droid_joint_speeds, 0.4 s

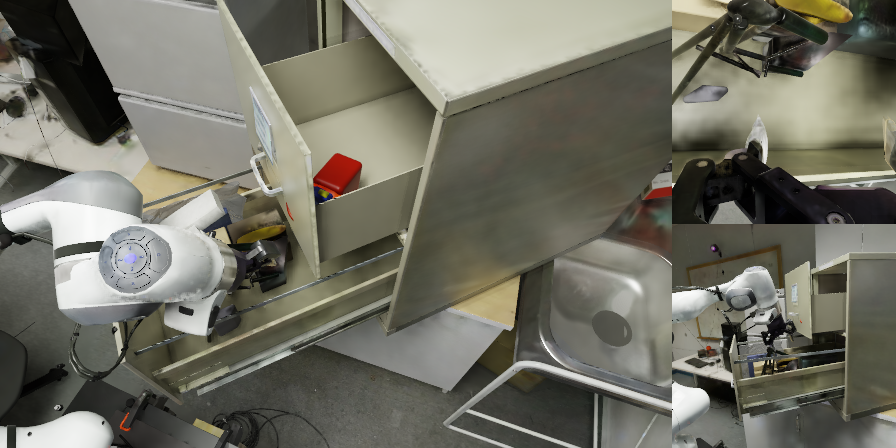R joints -88 -51 37 -127 51 96 68, 436 -157 393, 44 3 -90, 72 -61 33, 91. Camera 156 -453 1107, 51 22 -83, 39 -92 -1

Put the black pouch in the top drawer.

[-0.09, 0.03, 0.24, -0.01, -0.01, -0.02, 0.25, 0.00]
